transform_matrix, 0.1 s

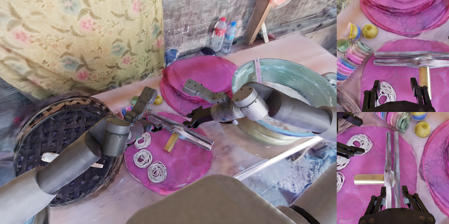R 387 -170 153, 48 39 -79, 64 -77 0, 30. L 435 -39 142, 44 -48 -76, -74 -68 0, 60. Camera 105 32 711, 51 -22 -83, -39 -92 0
right matrix: 0.604 0.637 0.479 0.387 0.503 -0.771 0.391 -0.170 0.618 0.005 -0.786 0.153; gripper: 0.030
left matrix: 0.509 -0.737 0.445 0.435 -0.558 -0.676 -0.481 -0.039 0.655 -0.003 -0.756 0.142; gripper: 0.060

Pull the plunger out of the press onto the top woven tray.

right matrix: 0.635 0.625 0.455 0.377 0.507 -0.781 0.364 -0.193 0.583 -0.001 -0.813 0.131; gripper: 0.031
left matrix: 0.494 -0.760 0.421 0.412 -0.577 -0.650 -0.496 -0.063 0.650 0.002 -0.760 0.125; gripper: 0.059
